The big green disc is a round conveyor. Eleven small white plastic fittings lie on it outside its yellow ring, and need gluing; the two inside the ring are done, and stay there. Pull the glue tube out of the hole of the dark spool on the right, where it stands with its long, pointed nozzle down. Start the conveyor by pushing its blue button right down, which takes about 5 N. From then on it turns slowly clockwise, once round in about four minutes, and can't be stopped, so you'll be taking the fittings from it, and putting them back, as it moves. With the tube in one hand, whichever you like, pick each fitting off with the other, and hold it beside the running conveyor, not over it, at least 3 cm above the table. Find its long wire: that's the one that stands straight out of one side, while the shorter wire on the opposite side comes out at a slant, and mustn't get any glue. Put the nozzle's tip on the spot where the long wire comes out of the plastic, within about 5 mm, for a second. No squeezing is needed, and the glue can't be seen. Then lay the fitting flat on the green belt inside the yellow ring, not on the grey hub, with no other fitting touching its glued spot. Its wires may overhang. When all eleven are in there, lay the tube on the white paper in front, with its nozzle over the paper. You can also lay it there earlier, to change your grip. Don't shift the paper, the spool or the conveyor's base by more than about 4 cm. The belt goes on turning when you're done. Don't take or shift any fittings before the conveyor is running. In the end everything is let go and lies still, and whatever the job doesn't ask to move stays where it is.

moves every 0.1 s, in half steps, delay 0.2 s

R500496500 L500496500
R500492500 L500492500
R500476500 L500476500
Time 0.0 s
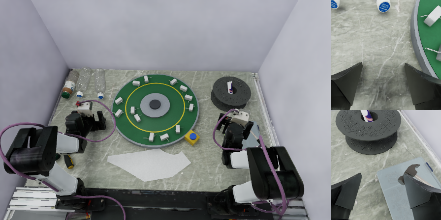C557 R582699364538523589592494462089 L411711376505542590600496497088

R499456503 L499458503
R499434507503498501500 L503432505
R501424513 L503414510505502502500
R503428530489490501460 L523410508502506504460
R506438545478482501460 L539418501494512506460
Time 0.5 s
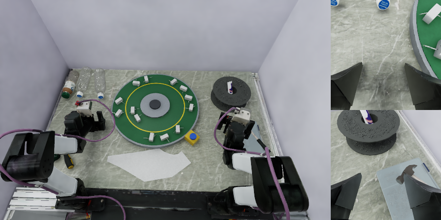C557 R582694363538524589593494463089 L412708374505545589600495497088

R510450560469476501469 L563432490489516509460
R506462565464472501500 L573444483486516508460
R498486549466474500500 L556460481487512509460
R496510550464472501500 L555462479487510509471
R498516554464470501500 L556456481489510509492
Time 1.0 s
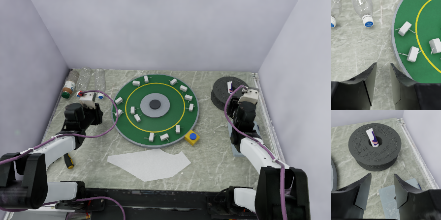C557 R585678375530530590595493470048 L422694374513546588599497487018

R502510549471476502500 L550456486493508508500
R503500560475472500500 L558456489495510507500
R502500565474470503500 L561464487495510507500
R506500581471466502500 L577472483493512508500
R509502586470464503500 L584476483493514508500
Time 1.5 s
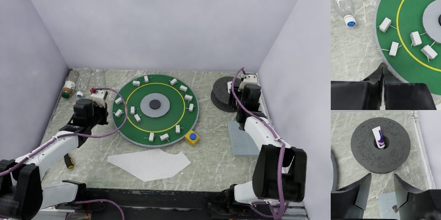C557 R585680386517547586599491485048 L433690371518553583598501478000

R505506579470460503500 L583480484492514507500
R502508574469460506500 L581486485490512508500
R501510572469458506500 L581492485490512508500
R502512570469458506500 L583490484490512508500
R499522556469458506500 L582490487492514507500
